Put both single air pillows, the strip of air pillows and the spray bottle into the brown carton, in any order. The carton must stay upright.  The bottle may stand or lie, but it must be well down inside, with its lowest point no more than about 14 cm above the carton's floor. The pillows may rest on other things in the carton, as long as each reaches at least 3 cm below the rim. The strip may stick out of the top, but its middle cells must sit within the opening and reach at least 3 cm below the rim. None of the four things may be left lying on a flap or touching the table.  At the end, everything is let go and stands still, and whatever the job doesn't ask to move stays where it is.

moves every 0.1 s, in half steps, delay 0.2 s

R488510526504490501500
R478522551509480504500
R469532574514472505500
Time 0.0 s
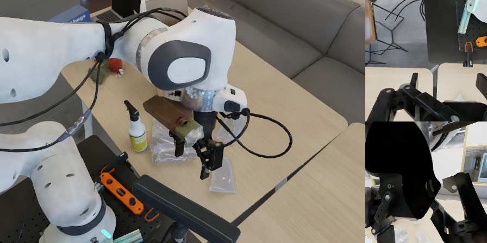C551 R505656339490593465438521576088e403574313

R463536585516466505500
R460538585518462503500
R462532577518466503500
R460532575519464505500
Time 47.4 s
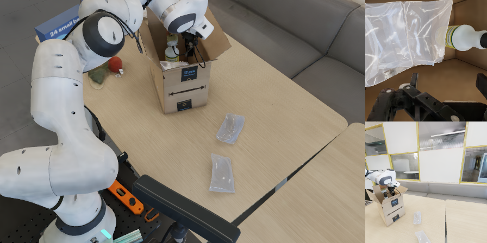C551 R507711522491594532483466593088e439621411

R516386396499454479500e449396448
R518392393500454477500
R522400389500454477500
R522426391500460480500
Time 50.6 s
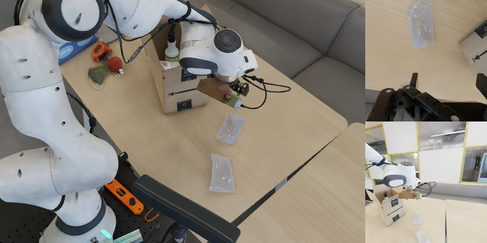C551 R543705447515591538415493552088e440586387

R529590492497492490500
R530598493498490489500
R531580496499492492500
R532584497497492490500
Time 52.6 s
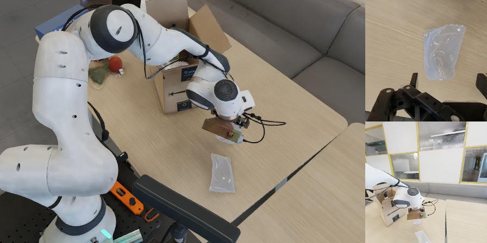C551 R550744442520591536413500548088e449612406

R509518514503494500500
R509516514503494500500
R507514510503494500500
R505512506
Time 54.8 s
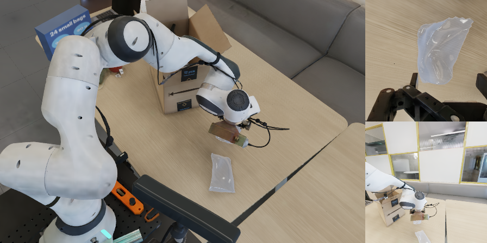C551 R553753448510589544410489543088e458620407

R517562531
R517552528
R516544525
R516540522
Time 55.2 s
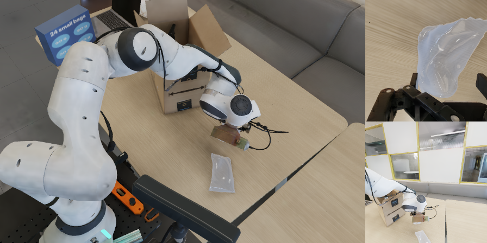C551 R554762452507590544410488541088e461629408

R515534519
R515530516e500548507
R516526515e500544507
R516526512
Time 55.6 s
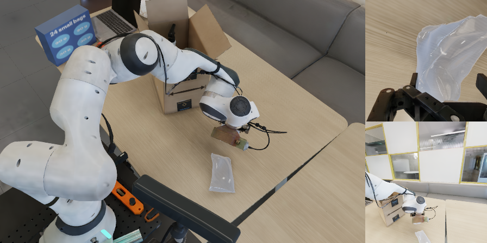C551 R554767455507590543409488541088e461635409

R516524512
R514520511
R514514508
R514510505
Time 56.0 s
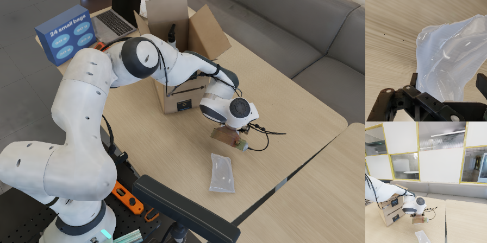C551 R554770456507590544410488541088e461638410

R515506504
R513504502
R510506503e492522504
R506506502e491520506
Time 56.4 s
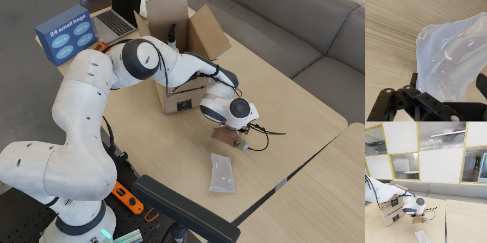C551 R556771457508590543410488542088e461640410

R502506501
R497504500500500500460
R497500500500500500460
R498498499500500500460
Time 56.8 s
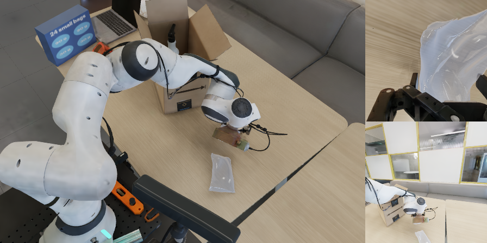C551 R556772457508590543410487542086e461642410

R501496498500500500460
R501496498500500500460
R498498499502500501460
R498498499502500501460
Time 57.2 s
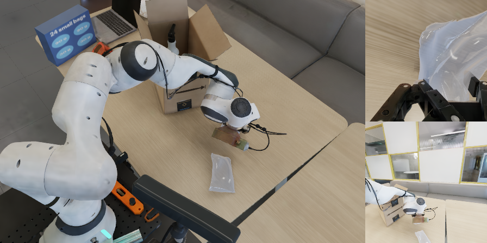C551 R556772457508590543410488542058e460643411

R498498499500500500460
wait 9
R495454484
R491408468
R488364473499506504490
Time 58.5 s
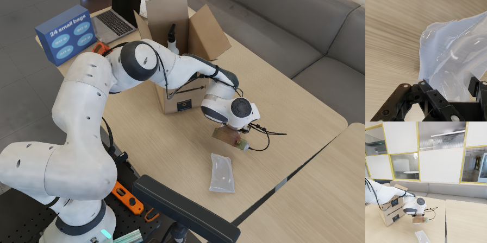C551 R557771457508590543410488542058e460642411

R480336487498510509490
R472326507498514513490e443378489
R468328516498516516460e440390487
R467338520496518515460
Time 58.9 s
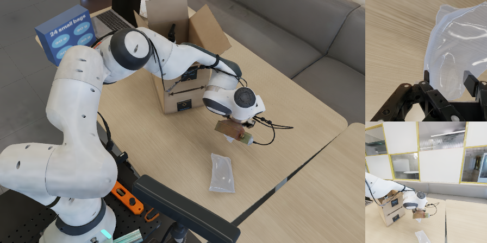C551 R559751454510591541412489546046e455630410

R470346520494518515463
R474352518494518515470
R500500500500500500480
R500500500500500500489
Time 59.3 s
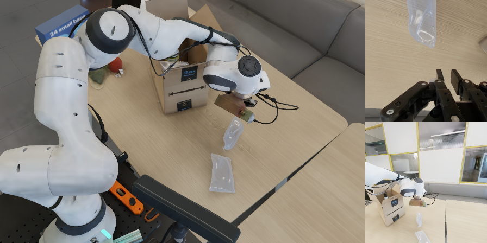C551 R557725459509592538417485554010e448618408

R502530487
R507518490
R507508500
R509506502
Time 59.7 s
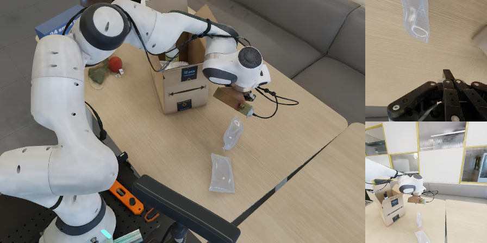C551 R556725459508592539418484555000e447615408

R509506502
R503526480495494494540
R499546459492490491540
R495558444492488491540
R491566433491488488540
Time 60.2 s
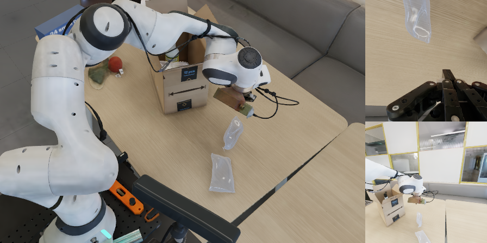C551 R556726457509592537417487553011e446615408

R492564431491486488540
R491558436493488490540
R494540455496490492540
R494532465497492490540
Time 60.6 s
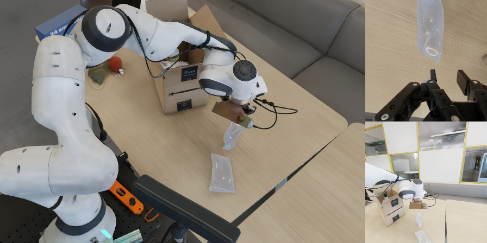C551 R555736447511594533413493549047e446617409

R495528471499492492532
R493526472498492493522
R493526472498494493513
R495522476498494493500
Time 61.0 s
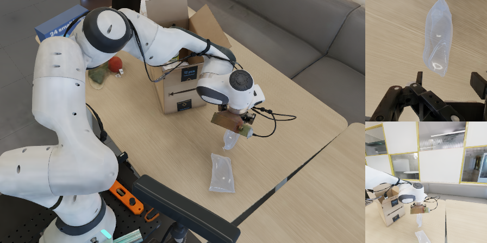C551 R554740442513594531411497546084e446619409

R497520480499496494500
R496518482499496494500
R496516485499496494500
R496516485499496494500
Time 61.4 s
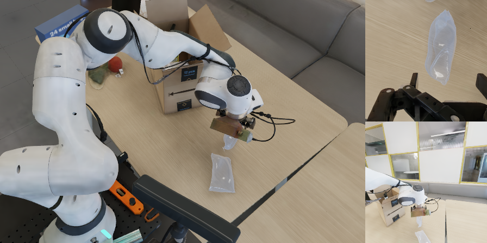C551 R554743439514594530410499544088e446619410

R497514488
R497510490
R499506494e490512507
R500504497e488512506
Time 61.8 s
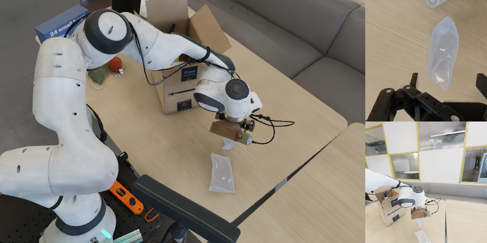C551 R553745437514594530410500543088e446620410

hold
hold
hold
hold
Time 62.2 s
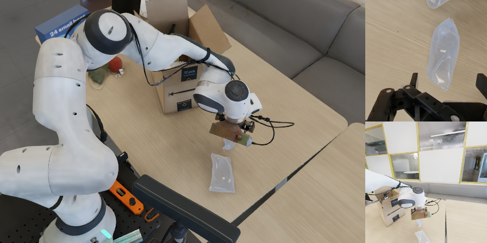C551 R553745437515594530410501543088e445621410

hold
hold
hold
hold
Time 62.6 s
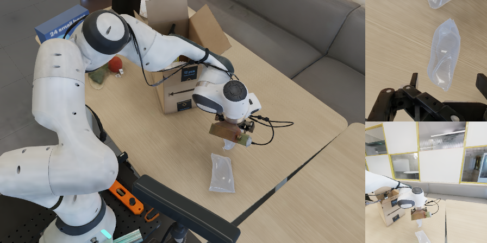C551 R553745436516594530409502542088e444622411

hold
hold
hold
hold
